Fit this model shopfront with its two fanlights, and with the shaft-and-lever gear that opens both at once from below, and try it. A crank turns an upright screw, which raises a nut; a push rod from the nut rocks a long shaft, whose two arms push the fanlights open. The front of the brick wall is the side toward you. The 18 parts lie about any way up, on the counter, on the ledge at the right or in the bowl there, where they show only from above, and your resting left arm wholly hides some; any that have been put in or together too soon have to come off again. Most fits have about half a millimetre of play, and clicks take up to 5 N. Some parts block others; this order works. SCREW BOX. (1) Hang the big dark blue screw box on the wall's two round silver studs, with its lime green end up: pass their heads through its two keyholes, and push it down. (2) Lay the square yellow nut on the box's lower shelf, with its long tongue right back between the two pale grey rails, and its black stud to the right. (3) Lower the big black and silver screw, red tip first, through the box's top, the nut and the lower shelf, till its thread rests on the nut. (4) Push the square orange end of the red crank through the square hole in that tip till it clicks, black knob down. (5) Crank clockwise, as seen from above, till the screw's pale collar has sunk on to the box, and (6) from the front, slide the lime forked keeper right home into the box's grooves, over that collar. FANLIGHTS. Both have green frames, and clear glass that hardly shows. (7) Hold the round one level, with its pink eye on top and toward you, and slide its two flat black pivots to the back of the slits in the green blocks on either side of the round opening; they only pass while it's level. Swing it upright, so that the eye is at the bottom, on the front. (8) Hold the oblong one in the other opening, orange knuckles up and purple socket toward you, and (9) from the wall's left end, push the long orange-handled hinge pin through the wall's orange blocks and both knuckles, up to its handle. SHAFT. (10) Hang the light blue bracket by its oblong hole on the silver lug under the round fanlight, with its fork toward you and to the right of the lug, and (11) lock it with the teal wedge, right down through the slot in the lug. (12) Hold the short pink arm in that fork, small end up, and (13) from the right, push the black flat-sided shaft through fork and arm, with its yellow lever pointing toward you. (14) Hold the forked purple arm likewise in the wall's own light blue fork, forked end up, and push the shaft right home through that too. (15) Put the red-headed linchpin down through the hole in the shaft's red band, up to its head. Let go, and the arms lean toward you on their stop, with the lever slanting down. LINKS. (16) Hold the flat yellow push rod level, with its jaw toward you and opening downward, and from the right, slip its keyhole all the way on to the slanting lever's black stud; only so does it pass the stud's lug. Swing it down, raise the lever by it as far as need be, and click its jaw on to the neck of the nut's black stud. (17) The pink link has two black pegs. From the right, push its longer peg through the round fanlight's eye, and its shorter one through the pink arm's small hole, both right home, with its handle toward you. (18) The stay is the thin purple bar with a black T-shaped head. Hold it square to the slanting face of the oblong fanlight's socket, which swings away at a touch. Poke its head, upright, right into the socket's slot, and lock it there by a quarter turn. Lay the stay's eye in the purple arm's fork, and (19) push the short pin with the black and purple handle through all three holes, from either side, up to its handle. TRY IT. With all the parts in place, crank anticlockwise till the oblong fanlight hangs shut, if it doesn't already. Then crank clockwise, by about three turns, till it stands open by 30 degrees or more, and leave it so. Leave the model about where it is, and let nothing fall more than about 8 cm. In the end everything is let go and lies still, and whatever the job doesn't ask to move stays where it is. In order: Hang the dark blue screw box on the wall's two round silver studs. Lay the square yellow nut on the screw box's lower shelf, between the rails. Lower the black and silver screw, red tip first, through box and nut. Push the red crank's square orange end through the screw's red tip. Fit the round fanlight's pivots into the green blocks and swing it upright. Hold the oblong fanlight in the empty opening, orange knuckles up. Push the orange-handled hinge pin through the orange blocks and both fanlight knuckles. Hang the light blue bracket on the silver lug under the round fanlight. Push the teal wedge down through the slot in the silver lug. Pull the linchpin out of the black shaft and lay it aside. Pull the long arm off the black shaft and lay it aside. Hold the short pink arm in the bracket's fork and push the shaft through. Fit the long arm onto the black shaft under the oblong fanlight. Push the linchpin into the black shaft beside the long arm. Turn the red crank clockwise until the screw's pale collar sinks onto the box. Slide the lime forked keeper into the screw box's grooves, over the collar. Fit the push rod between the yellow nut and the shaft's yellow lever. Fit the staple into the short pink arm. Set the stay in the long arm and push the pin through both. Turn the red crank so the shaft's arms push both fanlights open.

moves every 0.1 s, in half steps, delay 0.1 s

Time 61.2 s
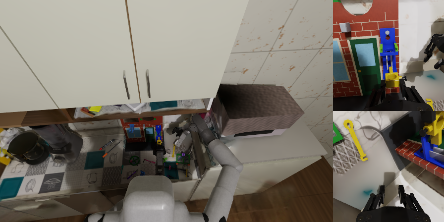C551 R521775418456586526421449534028e584707330 L492771397496500600600499504028e430771284

L496504500
hold
hold
hold
L498502504500502498490
L497504508
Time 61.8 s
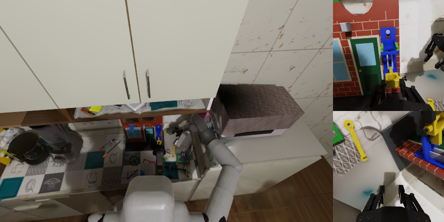C551 R521775418456586526420450534028e583707330 L492772397496500600600499504028e430771284

L498502506
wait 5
L500500504
L499500506
L499500506
L501500506
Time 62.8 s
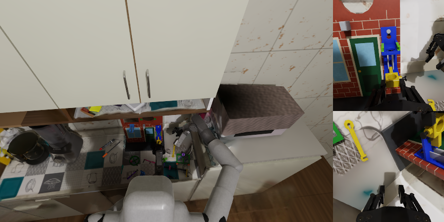C551 R521775418456586526420450534028e583707330 L491772399496500600600499504028e429770285

L501500506e493496515
L501500506e491494517
L501500506
L501500506
L501500506
